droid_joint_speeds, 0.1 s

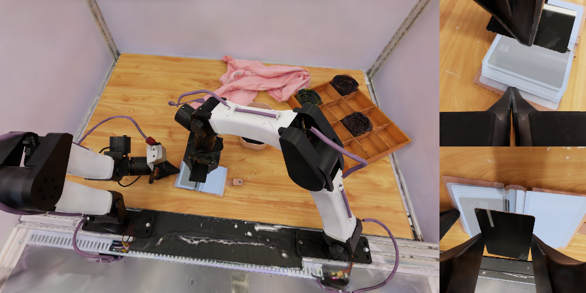R joints 60 126 100 -56 -2 63, 188 93 47, 4 14 -99, -5 -99 -14, 52. L joints 4 79 6 16 66 57, 182 173 21, 28 -90 -33, -96 -29 -2, 0. Camera -116 -3 714, 50 5 -86, 11 -99 0

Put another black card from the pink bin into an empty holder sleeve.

[0.00, 0.01, 0.03, -0.02, 0.02, -0.02, 0.48, 0.00, 0.00, -0.01, 0.03, 0.00, 0.00, 1.00]
